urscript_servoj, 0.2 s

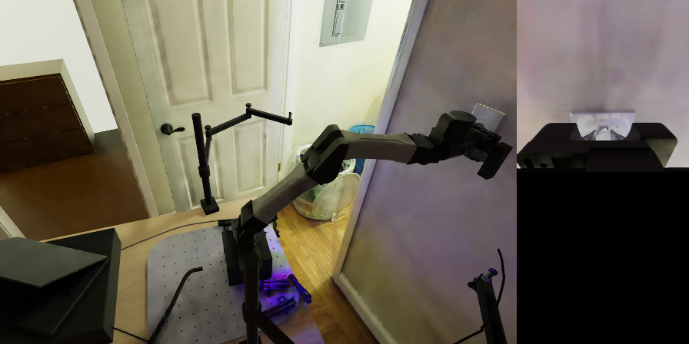R joints 172 133 127 5 -17 89, 682 -1 356, 99 16 -3, -2 -2 -100, 27. Camera -86 -562 771, 17 76 -62, 98 -22 0
servoj([3.0069, 2.3281, 2.2123, 0.0892, -0.2941, 1.5482])
rq_move(163)

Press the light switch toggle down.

servoj([3.0073, 2.3346, 2.1838, 0.0376, -0.2933, 1.5363])
rq_move(159)
